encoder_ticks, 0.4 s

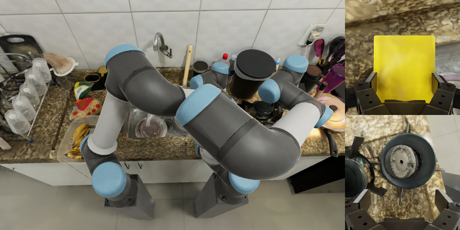R joints -231 -106 131 -117 -99 55, 294 -462 225, -10 -13 -99, -96 28 6, 85. L joints -238 -58 96 -118 -110 133, 353 -224 87, -39 -4 -92, 15 98 -10, 65. Camera -177 18 998, 52 -1 -85, -2 -100 0
-585,844,3535,717,925,2668,85,-661,1392,3145,702,795,3565,65

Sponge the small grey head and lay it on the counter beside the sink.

-646,949,3549,641,962,2632,85,-572,1326,3295,480,670,3165,26
